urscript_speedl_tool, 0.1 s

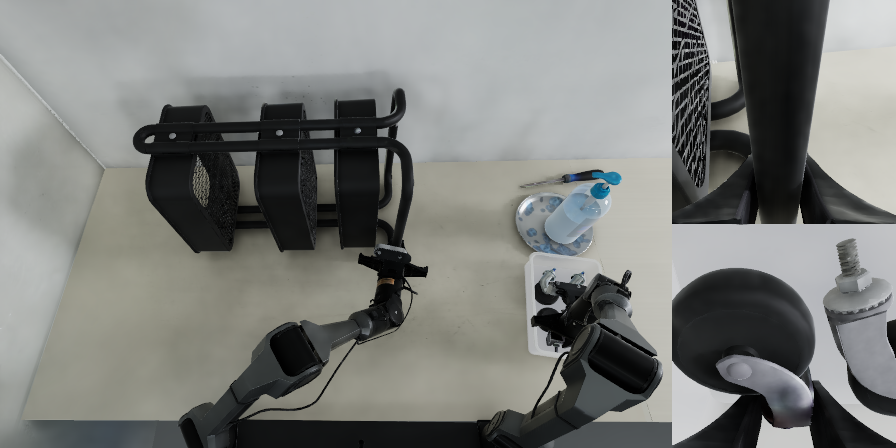R 480 1003 190, -5 97 -22, 98 1 -18, 28. L 114 952 419, 20 37 91, 97 2 -23, 22. Camera 1034, -4 89 45, 100 4 0

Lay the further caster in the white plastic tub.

speedl(in_tool([-0.001, -0.003, 0.008, 0.00, 0.00, 0.00]), a=5) # right
rq_move(255) # right
speedl(in_tool([0.000, 0.000, 0.000, 0.00, 0.00, 0.00]), a=5) # left
rq_move(255) # left
